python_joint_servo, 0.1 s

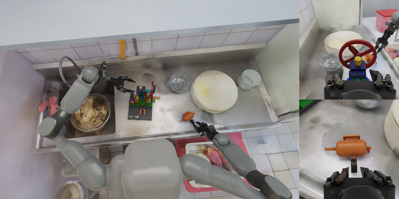R joints 8 -29 -88 121 59 -8 -11, 275 -411 48, 54 25 -80, 42 -91 0, 32. L joints -27 -44 55 -78 -56 14 69, 514 32 344, -10 -86 -51, -99 13 -2, 68. Camera 75 -44 1285, 34 -2 -94, -10 -100 -2
right.servo_j([0.147, -0.497, -1.537, 2.106, 1.036, -0.142, -0.197])
right.gripper.move(0.032)
left.servo_j([-0.480, -0.770, 0.956, -1.368, -0.972, 0.238, 1.208])
left.gripper.move(0.068)

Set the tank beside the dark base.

right.servo_j([0.153, -0.461, -1.559, 2.094, 1.045, -0.135, -0.170])
